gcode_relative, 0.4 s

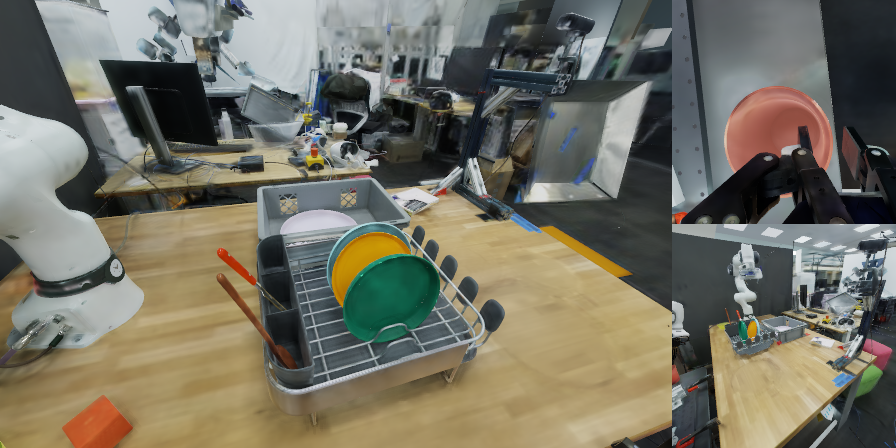R 38 300 80, -36 -16 -92, 11 97 -22, 30. Camera 180 578 496, 80 -24 -54, -28 -96 2

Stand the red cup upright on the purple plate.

G91 G1 X0.0 Y0.0 Z0.0 A0.0 B0.0 C0.0 S29.9
